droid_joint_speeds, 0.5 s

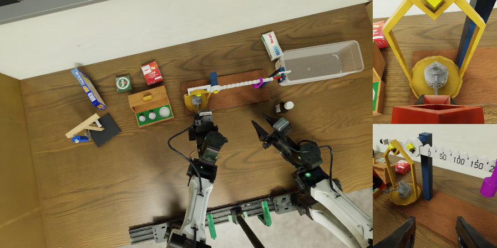R joints 15 70 22 36 -12 -5, 352 -126 195, 87 44 -23, 45 -89 0, 37. L joints -32 97 49 15 -21 -13, 421 66 136, 86 -9 -51, -11 -99 -2, 14. Camera 330 135 935, 9 -1 -100, -22 -97 -1

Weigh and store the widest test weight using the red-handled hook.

[0.00, 0.00, 0.00, 0.00, 0.00, 0.00, 0.61, -0.07, -0.14, -0.16, 0.00, -0.06, -0.04, 1.00]
